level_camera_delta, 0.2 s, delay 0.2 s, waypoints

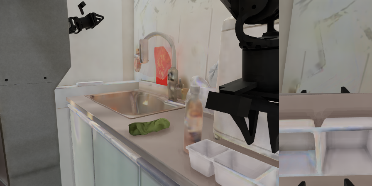R 192 129 285, 13 99 7, -54 1 84, 33. L -224 -219 1189, 68 -30 67, 65 -16 -74, 30. Camera 1002, 0 18 98, 100 0 0

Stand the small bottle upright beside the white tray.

R470430550505506494518 L500500500500500500501
